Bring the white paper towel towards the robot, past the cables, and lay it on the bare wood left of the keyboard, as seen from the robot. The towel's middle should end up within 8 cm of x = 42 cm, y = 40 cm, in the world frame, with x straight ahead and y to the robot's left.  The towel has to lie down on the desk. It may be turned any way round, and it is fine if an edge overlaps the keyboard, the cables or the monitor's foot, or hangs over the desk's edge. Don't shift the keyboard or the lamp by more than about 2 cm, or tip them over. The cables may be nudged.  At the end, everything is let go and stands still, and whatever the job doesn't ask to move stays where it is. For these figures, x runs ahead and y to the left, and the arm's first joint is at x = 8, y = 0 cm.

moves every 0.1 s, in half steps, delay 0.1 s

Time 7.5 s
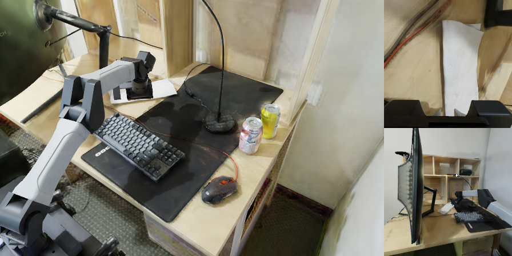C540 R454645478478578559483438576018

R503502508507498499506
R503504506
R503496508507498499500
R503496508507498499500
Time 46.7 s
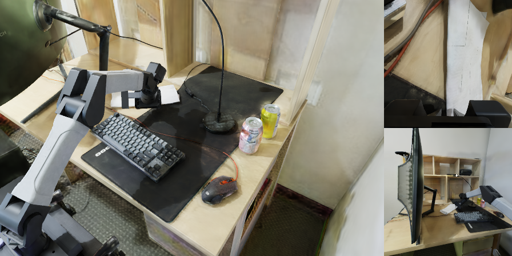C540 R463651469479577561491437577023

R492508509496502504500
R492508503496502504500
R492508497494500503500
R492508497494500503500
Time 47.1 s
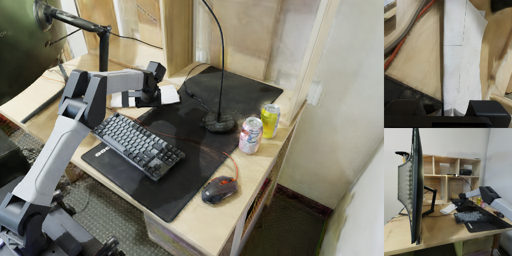C540 R463651470479576561492436577023

R492508497494500503500
R492508497
R492506497
R493508496
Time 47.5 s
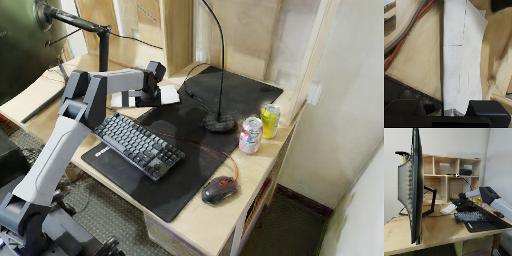C540 R463651470479577560492437577023

R493506496
R492506497
R493506496
R493506496
R493506496
R493506496
R493506496
R493506496
R494506497
R494506497
R494506497
R494506497
R494506497
R494506497
R494506497
R494506497
R494506497
R494506497
R494506500
R496508501
R494510503499500501495
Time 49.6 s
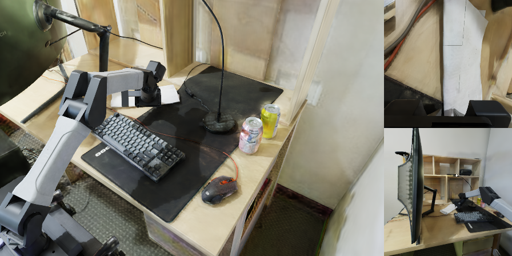C540 R463651470479577560492438578023

R496512504499500501495
R496510507
R497508511
R499510510
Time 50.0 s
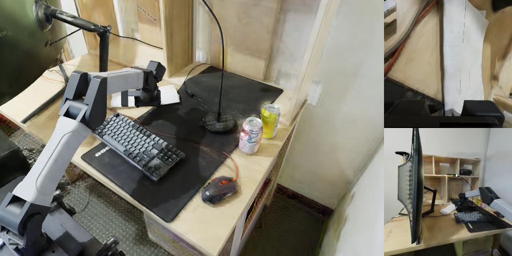C540 R463651470479578559494439579016

R499510510
R499510510
R499510510
R499510510
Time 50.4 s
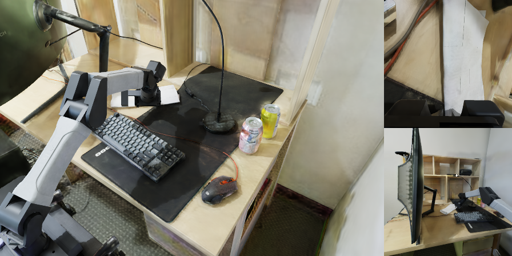C540 R463651470479578558494439579016

R499510510
R499510510
R499510510
R497506511
R497504511
R496504516
R497504520
R497504520
R497504520506496497500
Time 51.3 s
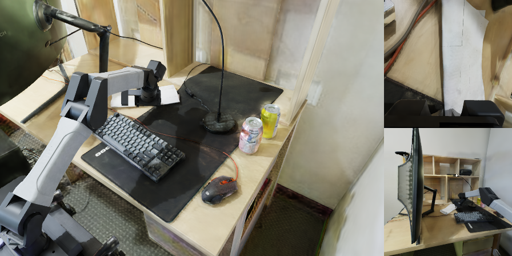C540 R462651470478579558495440580016

R501504516507498496500
R507504513507498496500
R510504513507498496500
R510504513507498496500
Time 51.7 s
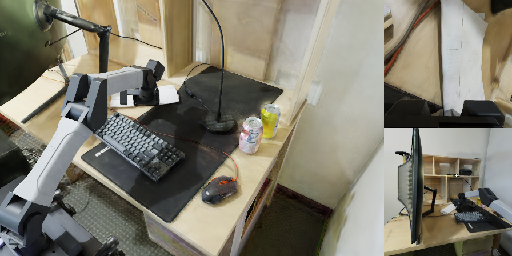C540 R461652471477579557494440580016

R509502511507498496500
R509502511507498496500
R510506510507498496496
R510510510507498496500
R510512510507498496495
R513510510508500494500
R514512508507500493500
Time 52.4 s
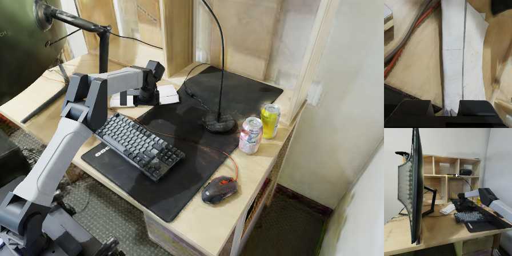C540 R460652471476578557495440580010

R516512504506500494500
R514512503506500494500
R516510501506500494500
R516510501506500494490
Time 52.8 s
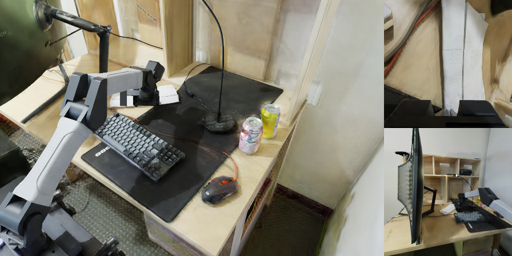C540 R460652471476578558494439579010

R517508500504500496490
R517506500503500494493
R516506501503500494493
R517508500503500494493
R517506500503500494493
R517506500503500494493
R517506500503500494493
R517506500503500494493
R516506499503500494493
R517506500503500494493
R500500500500500500493
hold
R501498499
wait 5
R501490499
R500480497
R499460496
R497440494
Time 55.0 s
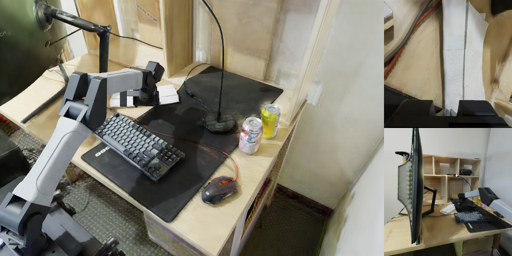C540 R460652471476578558494439579008

R496410490
R503382492
R504348487508502494493
R517350497516504490493
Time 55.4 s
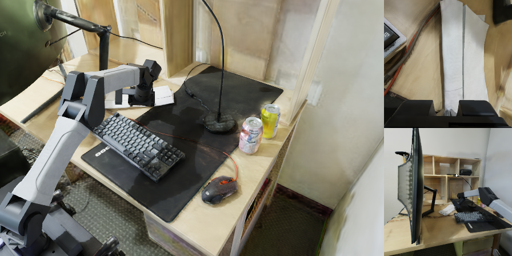C540 R455652467471581551496446584008

R530356510524504487493
R525334511528504486493
R530352513527504484493
R518346501527504484493
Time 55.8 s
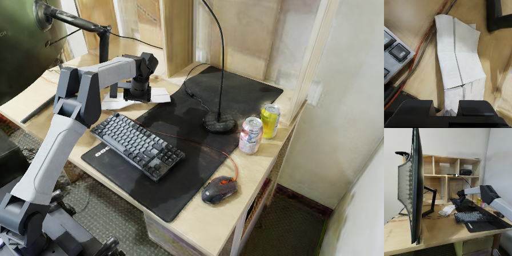C540 R452644464470582548496448586008

R507340496527504484493
R514356500527506484493
R516354507530506482493
R518362507530506482493
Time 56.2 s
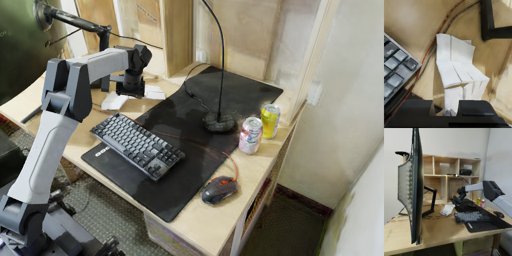C540 R446635460468582548496449586008

R528380508527506482493
R538388518530506482493
R547396521530508482493
R548400520528508480493
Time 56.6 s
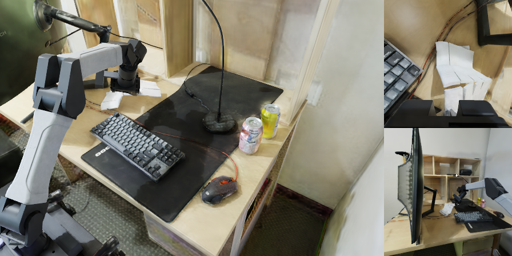C540 R444632459468582547496449586008

R548398522528508480493
R548394525531506480493
R543398525530506482493
R535414524527504484493
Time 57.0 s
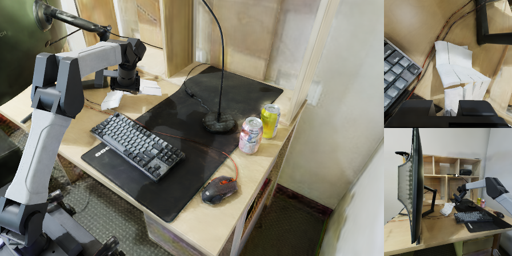C540 R445629459470582550496447585008

R528444517518502487493
R517480511508502494493
R504506504
R497514503
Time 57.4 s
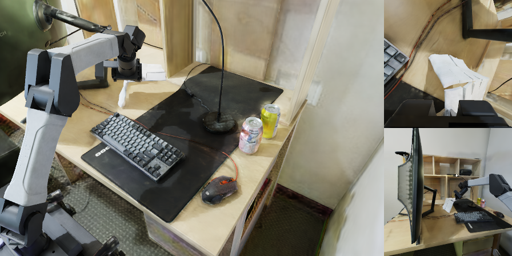C540 R449618461477577559495438579008

R496514501
R496512501
R496512501
R496512501
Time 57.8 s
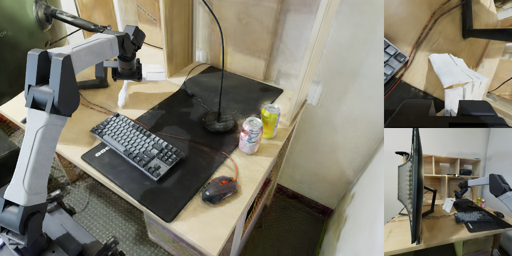C540 R450618462477577559494438579008

R497512500
R497514500
R497512500
R499508499
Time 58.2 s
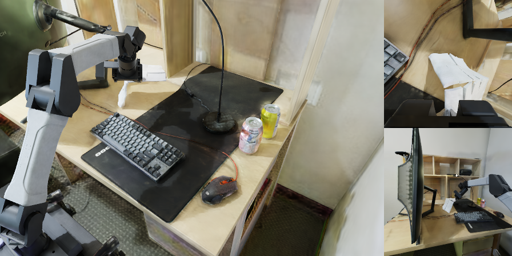C540 R450620462477578558494439579008

hold
hold
hold
hold
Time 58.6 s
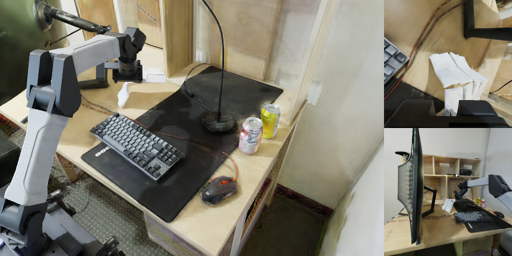C540 R450620462477578558494439579008

hold
R493484493
R489472489500498500493
R476454482
R465434476501496499493
R443418469504494499493
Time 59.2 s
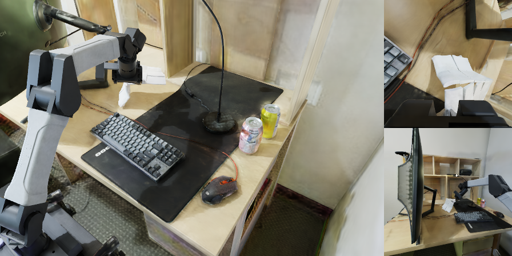C540 R449621460476579556495441581008

R426408463507492499493
R433424465506494497493
R432446463503494500493
R432470463500496500493
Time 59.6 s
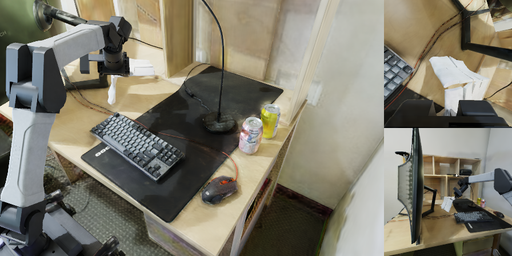C540 R438610457473578557489439578007

R429484461
R422478465501498499493
R422468471506498497493
R428462473508498497493
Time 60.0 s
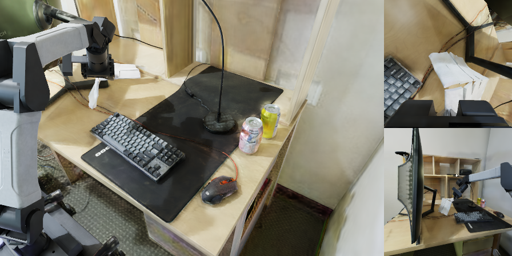C540 R423610450469580552485442580007

R431466473508500497493
R431470471508500497493
R432476469507500499493
R432478466507500499493
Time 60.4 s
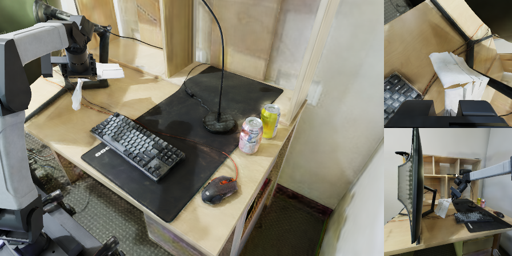C540 R412608446467579551481442579007

R432478466507502499493
R436480465507502499493
R433480462508502500494
R435482461508502500494
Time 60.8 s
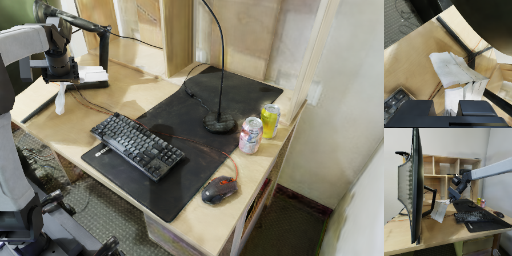C540 R399608441465580549478442578007

R438484461508502500494
R438486461508502500494
R438490458508502500494
R445492459506504500494
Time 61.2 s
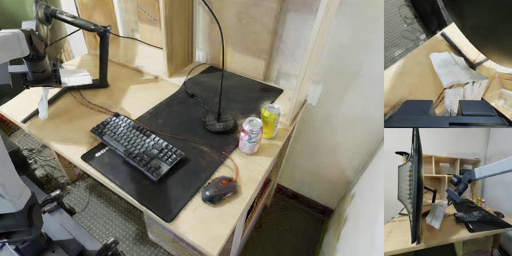C540 R387609434463579548474441577007

R449492461506504500494
R457492466507506501494
R466494469507506501494
R482492479507508501494
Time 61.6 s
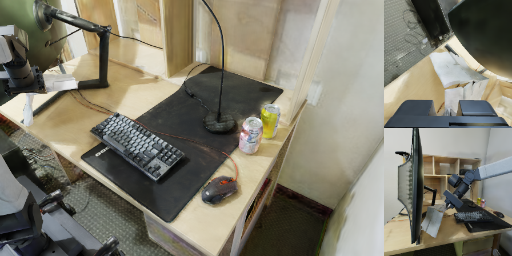C540 R376610428462580547471442576007

R487492484507508501494
R490492484508508500494
R489492480507508501494
R487492482507506501494
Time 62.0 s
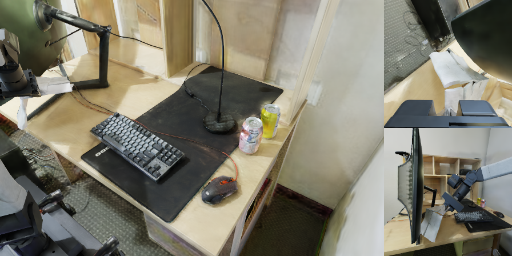C540 R372611425462580547471442576007

R493488487507506501494
R494490489507508501494
R496492487507508501494
R493492484506506503494
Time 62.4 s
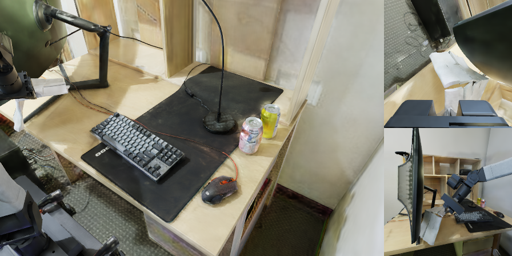C540 R370612423462580547471441576007

R496492487506506503494
R500488492506506503494
R504488493507506501494
R506486494507506501494
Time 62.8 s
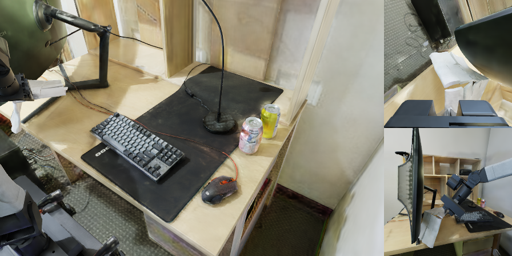C540 R368613422462579547471441576007

R506488494507506501494
R504486496506506503494
R504488496504506501494
R504488496504504501494
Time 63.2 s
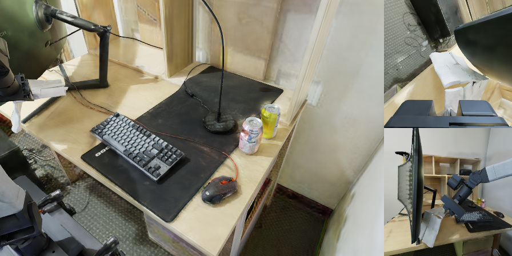C540 R369612422462579549472440575007

R503492497
hold
hold
hold
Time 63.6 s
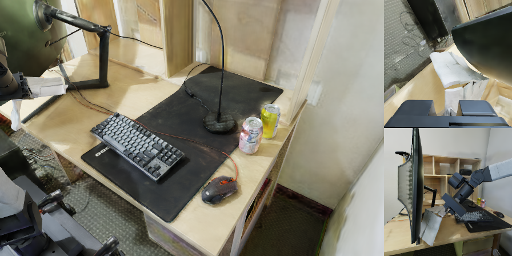C540 R369611421463578551474439575007

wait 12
R504512504
R510522507
R520534514
R526542523
R535546538
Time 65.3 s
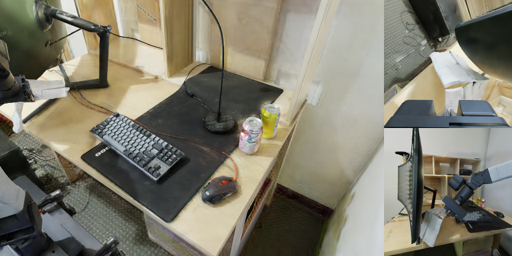C540 R371614421463578550474439575007

R538550547
R537544556
R537536562503494503494
R531534568503494503494
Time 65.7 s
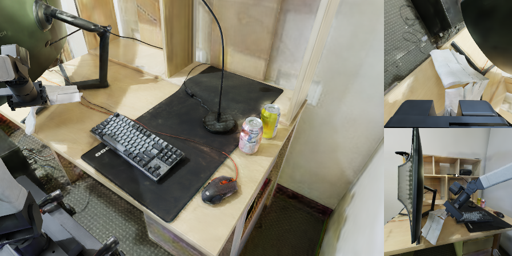C540 R378622427465580550475441577007

R524526575506492503494
R512522579510492504494
R504524581513492504494
R500536565510494504494
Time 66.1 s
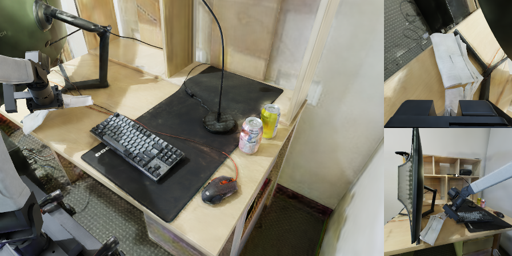C540 R384631435465581548475443578007

R499548552510494504494
R499554533508496503494
R499558521508496503494
R499546510506496503494
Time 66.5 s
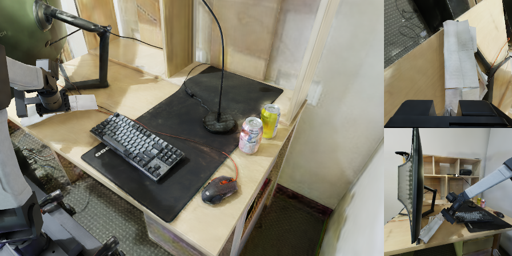C540 R384640440465579549474441576007

R501544499506496503494
R506534494506496503494
R507530490506496503494
R504516499506496503494
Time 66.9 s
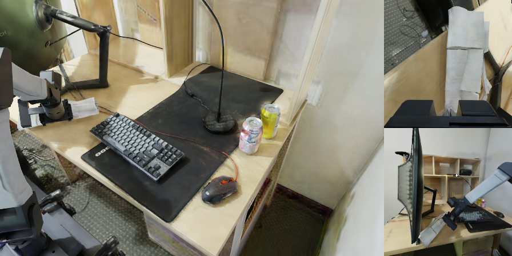C540 R385647438465580549474441577007

R504506501506496503494
R504500501507496504494
R504502496506498503494
R506502491
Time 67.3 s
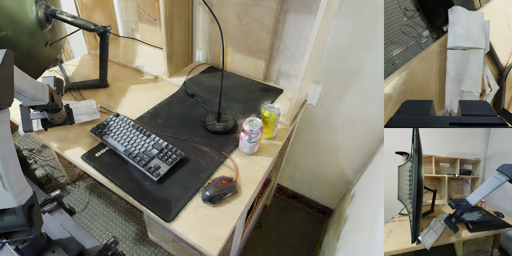C540 R386651436464579549474441576007

R503492497506498503494
R503486500507498504494
R506486497506498503494
R506488494
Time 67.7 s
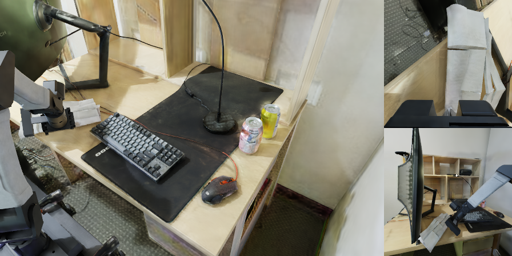C540 R386652434464579549474441576007

R506488497
R503488500
R503488503
R503488503
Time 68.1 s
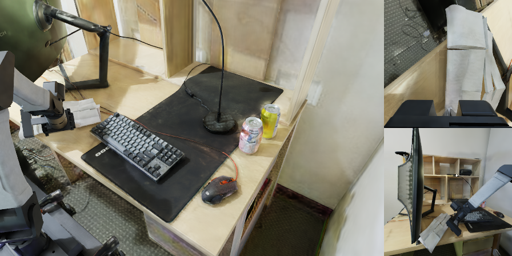C540 R386652433464579550474440576007

R503488503
R503488503
R501488501
R499490501
R499494501
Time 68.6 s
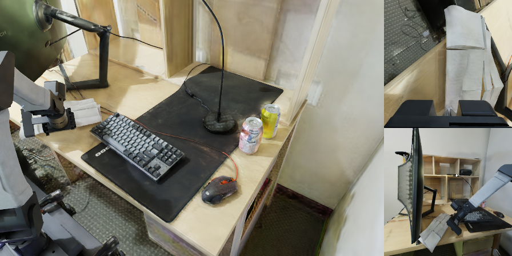C540 R387651433463578550474439575007

hold
hold
hold
hold
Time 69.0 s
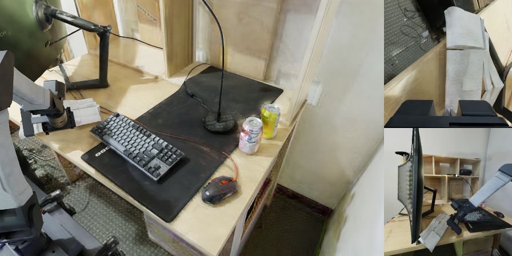C540 R387651433463578551474439575007

R500500500500500500514
R500498500500500500505
R501494499500500500517
R503490497500500500506
R508484489500500500519
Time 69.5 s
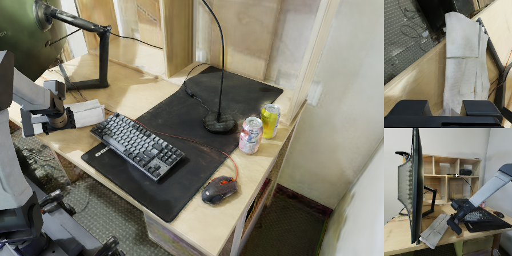C540 R387651433463578550474439575021

R514480480500500500507
R523462466499500499513
R531450455497500500507
R534426449497500500513
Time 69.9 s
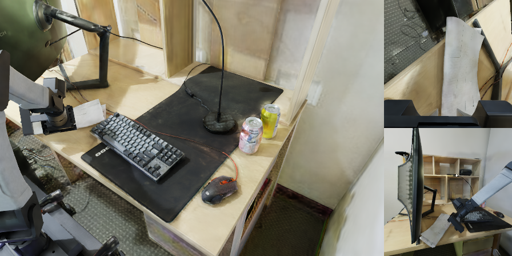C540 R389646431463577551474438574038

R535412445497498500508
R527424450494498500509
R520444452490498499500
R508478466487498499500
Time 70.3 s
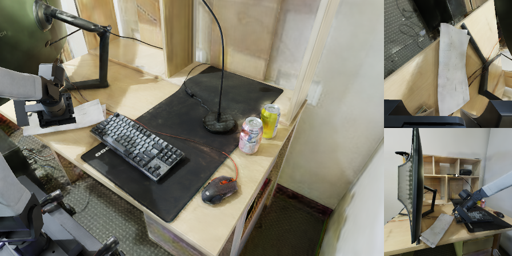C540 R395630424463575554475436572051

R501494482490498499500
R500500494
R499496501
R500494506
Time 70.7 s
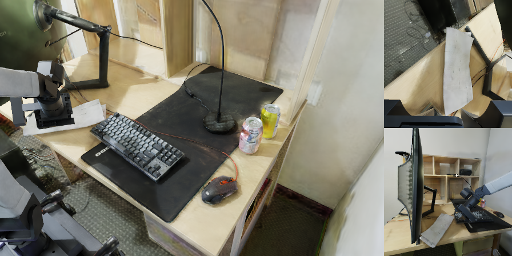C540 R396629420463578550474439575052

R500492508
R500492508
R500494508
R499498504
